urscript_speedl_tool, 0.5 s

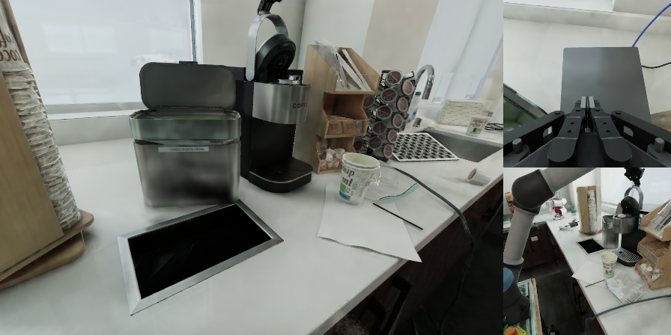R 26 -131 685, -36 84 42, 76 0 65, 1. Camera 332, 2 42 91, 100 -5 0

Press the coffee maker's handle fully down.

speedl(in_tool([-0.120, 0.000, -0.052, 0.00, 0.22, 0.00]), a=5)
rq_move(255)
